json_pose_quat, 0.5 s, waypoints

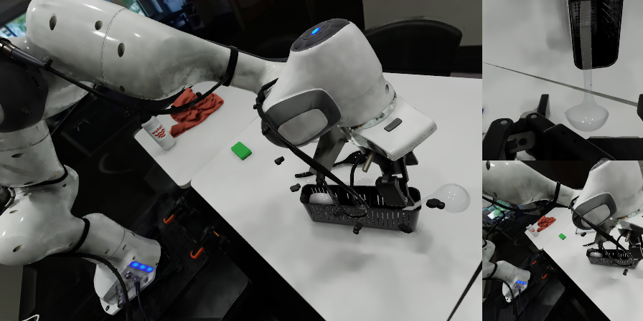R 532 -531 201, 15 -27 -95, 95 30 7, 89. Camera 223 -635 647, 29 72 -63, 66 -63 -42
{"arm": {"position": [0.532, -0.531, 0.201], "rotation": [0.143, 0.588, 0.793, -0.065], "gripper": 0.089}}

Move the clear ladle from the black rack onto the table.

{"arm": {"position": [0.536, -0.533, 0.200], "rotation": [0.147, 0.595, 0.788, -0.060]}}
